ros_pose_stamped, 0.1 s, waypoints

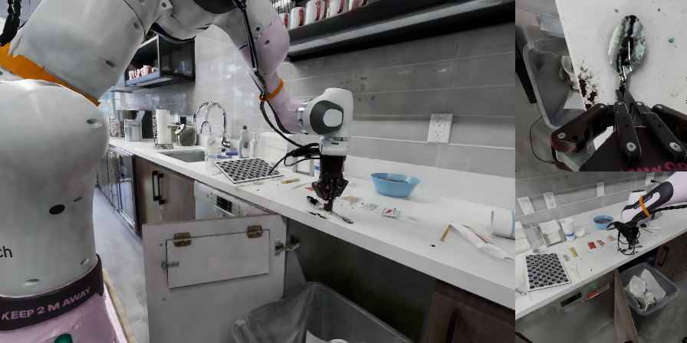R 661 -2 19, 0 0 -100, 98 -19 0, 7. Camera 12 -422 280, 63 74 -21, 76 -64 3
pose: {position: {x: 0.6613, y: -0.0017, z: 0.0191}, orientation: {x: -0.772, y: -0.635, z: -0.001, w: 0.002}}
gripper: {position: 0.0073}

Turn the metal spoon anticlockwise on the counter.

pose: {position: {x: 0.6619, y: -0.0022, z: 0.0270}, orientation: {x: -0.757, y: -0.654, z: -0.001, w: 0.001}}
gripper: {position: 0.0005}
